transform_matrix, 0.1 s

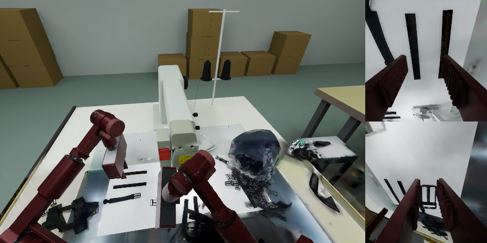R 470 72 84, 35 26 -90, -93 -1 -36, 18. L 610 238 77, 7 -6 -100, 99 11 7, 40. Base. Camera 138 0 689, 81 -1 -59, -1 -100 1
right matrix: 0.103 -0.932 0.347 0.470 -0.967 -0.012 0.256 0.072 -0.234 -0.362 -0.902 0.084; gripper: 0.018
left matrix: -0.102 0.992 0.075 0.610 0.993 0.106 -0.055 0.238 -0.063 0.068 -0.996 0.077; gripper: 0.040
base: 0.000 0.000 0.000

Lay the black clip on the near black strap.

right matrix: 0.103 -0.931 0.349 0.470 -0.967 -0.011 0.256 0.072 -0.235 -0.364 -0.901 0.085; gripper: 0.004
left matrix: -0.074 0.987 0.144 0.569 0.989 0.091 -0.114 0.220 -0.125 0.134 -0.983 0.085
